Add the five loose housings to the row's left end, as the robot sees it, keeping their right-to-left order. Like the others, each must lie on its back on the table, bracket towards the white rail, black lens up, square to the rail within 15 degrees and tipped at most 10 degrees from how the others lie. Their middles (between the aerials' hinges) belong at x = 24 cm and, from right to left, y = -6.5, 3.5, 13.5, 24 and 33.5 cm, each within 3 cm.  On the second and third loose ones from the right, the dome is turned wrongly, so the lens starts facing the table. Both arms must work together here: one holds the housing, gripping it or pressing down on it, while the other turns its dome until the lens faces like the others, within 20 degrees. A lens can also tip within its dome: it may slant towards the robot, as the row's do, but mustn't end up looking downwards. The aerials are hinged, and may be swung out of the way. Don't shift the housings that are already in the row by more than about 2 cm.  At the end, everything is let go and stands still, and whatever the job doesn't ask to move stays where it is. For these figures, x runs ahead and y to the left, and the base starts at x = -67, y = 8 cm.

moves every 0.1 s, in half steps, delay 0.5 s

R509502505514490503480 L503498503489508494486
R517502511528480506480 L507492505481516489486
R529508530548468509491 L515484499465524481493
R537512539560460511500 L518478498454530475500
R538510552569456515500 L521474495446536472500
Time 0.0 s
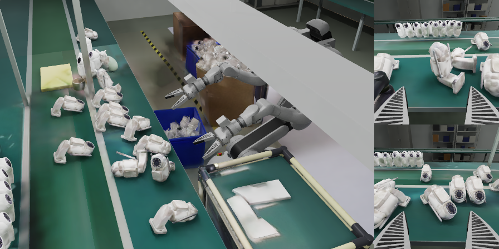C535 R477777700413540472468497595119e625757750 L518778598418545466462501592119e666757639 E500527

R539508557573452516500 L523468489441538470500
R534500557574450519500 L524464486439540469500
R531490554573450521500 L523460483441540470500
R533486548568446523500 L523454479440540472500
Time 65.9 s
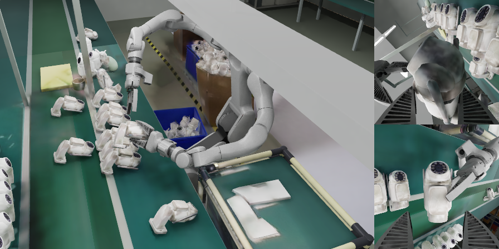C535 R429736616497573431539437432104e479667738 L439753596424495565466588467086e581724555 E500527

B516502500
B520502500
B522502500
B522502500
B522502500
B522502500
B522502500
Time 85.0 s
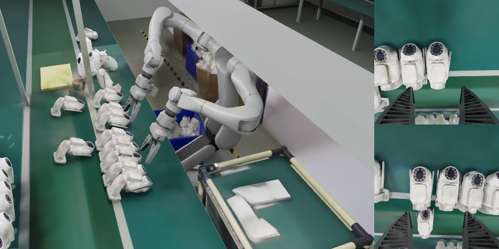C535 R418760651458587476544496410104e467665747 L455764565449585485533503406092e565685539 E500527

done
